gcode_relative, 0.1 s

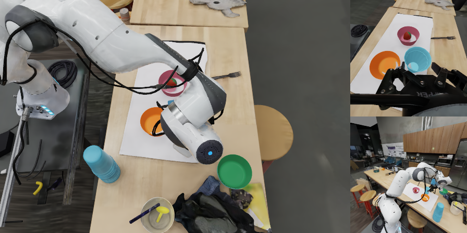R 575 -176 90, -5 69 -72, 100 8 1, 88. Camera 493 -591 902, 3 45 -89, 100 -7 0

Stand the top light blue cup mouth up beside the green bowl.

G91 G1 X-12.7 Y-10.0 Z16.0 A1.4 B-1.0 C-1.7 S88.4
